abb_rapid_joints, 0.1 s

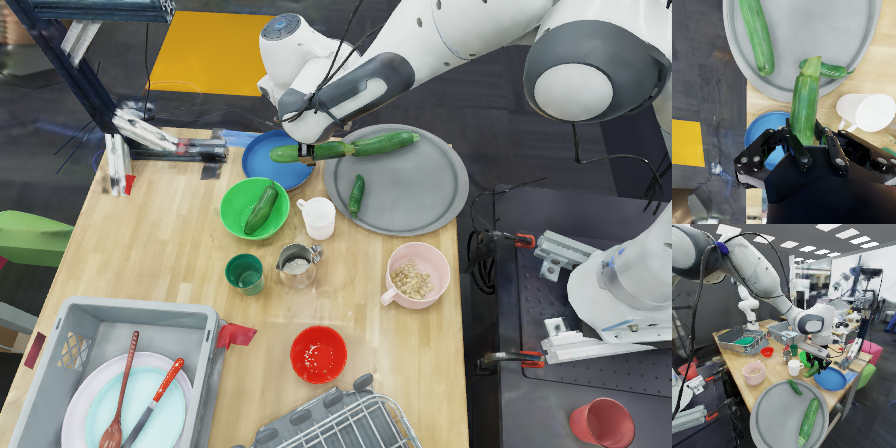R joints -20 43 -1 -93 -2 132 -29, 618 -252 102, -10 -1 -100, -14 99 0, 43. Camera 480 323 909, 6 -45 -89, -99 -14 0
MoveAbsJ [-20.2,43.4,-1.2,-93.0,-2.0,131.7,-28.9], vmax, fine, tool0;
g_MoveTo 42.6;

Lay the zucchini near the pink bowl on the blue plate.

MoveAbsJ [-20.3,50.4,-0.1,-81.2,-4.9,126.6,-37.1], vmax, fine, tool0;
g_MoveTo 2.0;
